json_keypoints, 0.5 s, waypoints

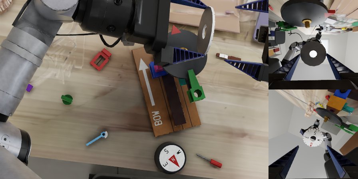R 359 -26 264, 0 100 0, -91 0 -42, 102. L 359 42 262, 1 -96 -28, 100 1 0, 97. Camera 126 220 847, 17 -10 -98, 9 -99 12
{"right": {"points": [359.0, -146.0, 265.0, 414.4, -25.9, 290.3, 303.6, -26.1, 238.7]}, "left": {"points": [357.6, 157.7, 295.5, 417.5, 43.2, 262.0, 300.4, 41.8, 262.1]}}

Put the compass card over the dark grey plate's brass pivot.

{"right": {"points": [359.6, -133.9, 263.4, 419.9, -14.1, 248.5, 298.8, -13.7, 272.3]}, "left": {"points": [357.6, 157.8, 295.2, 397.0, 42.9, 261.9, 320.8, 42.1, 262.0]}}
